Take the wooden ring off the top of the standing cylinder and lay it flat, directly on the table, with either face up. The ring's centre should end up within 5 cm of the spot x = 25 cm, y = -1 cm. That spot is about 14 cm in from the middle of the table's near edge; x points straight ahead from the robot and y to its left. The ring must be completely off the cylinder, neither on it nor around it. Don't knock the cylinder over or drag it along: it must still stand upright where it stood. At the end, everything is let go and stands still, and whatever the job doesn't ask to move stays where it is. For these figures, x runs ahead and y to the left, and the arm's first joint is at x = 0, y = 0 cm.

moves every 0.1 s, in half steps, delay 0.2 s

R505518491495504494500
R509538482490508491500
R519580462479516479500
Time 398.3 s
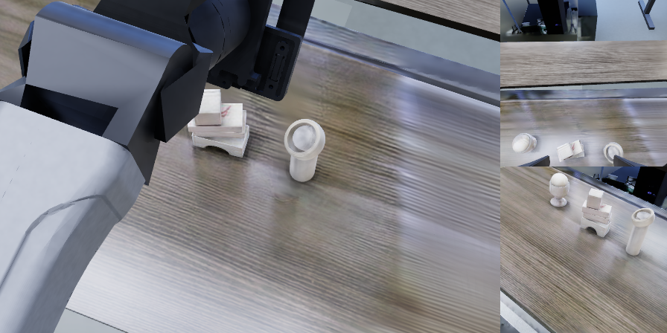C569 R496622323526565571594501465074

R529620444469522470500
R539638436463526464500
R548632441463530462500
R554602457471528462500
R553582470479524465500
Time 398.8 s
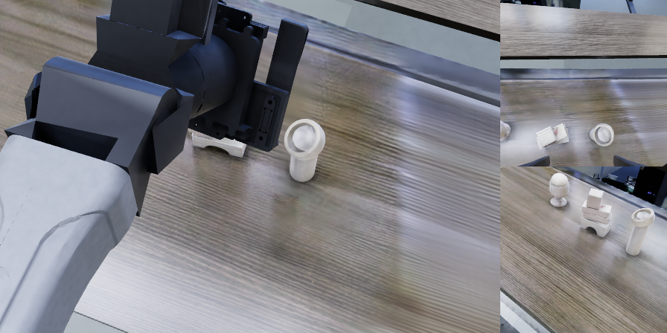C569 R497640316539572558590484459074

R545560482487518473500
R534548485491512481500
R523528492495506488500
R516518494496504493500
R510516493493502494500
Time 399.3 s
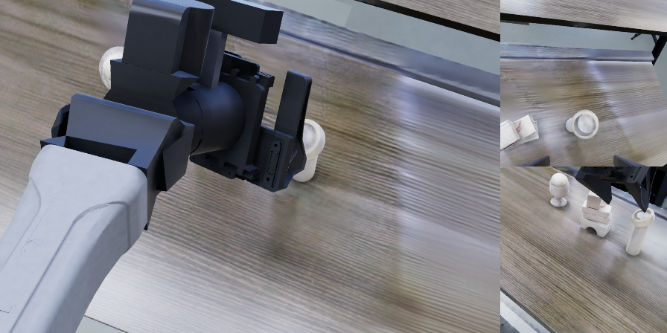C569 R504652311555570546581467452074

R507520490491502495500
R504522487490502497500
R504522487490502497500
R502520486492502500500
R501514488494500500500
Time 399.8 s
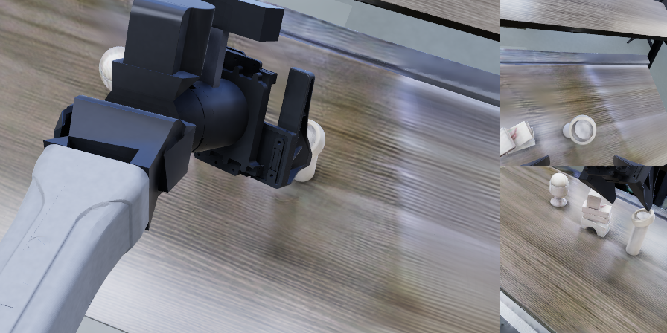C569 R505653312557568546580465451074

R500506494
hold
hold
hold
R509506511
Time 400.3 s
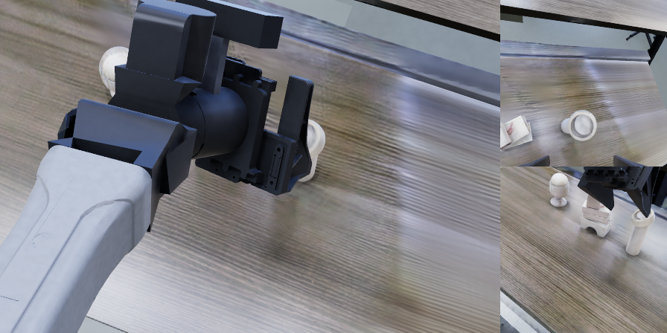C569 R505655311558569544580463453074

R520512525501500498500
R530520534501500498493
R534520541503498497493
R531512542507498498500
R529506544511496499500
R522500540511496499492
R517496536511496499494
